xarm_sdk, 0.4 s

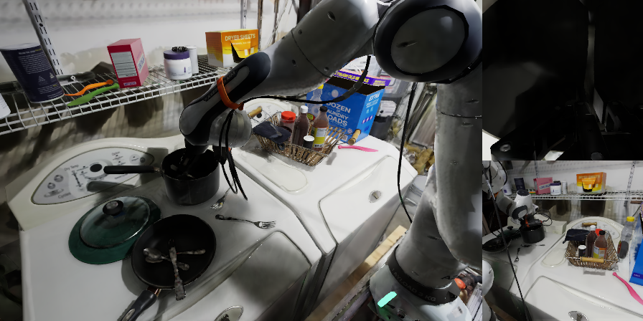R 623 303 72, 34 35 -87, -71 70 0, 14. Camera 13 526 557, 64 -50 -58, -60 -80 3
arm.set_servo_cartesian([623.1, 302.8, 71.8, 179.8, 29.3, -134.8])
arm.set_gripper_position(137)

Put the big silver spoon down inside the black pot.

arm.set_servo_cartesian([630.6, 305.5, 64.9, 179.9, 28.5, -135.3])
arm.set_gripper_position(4)
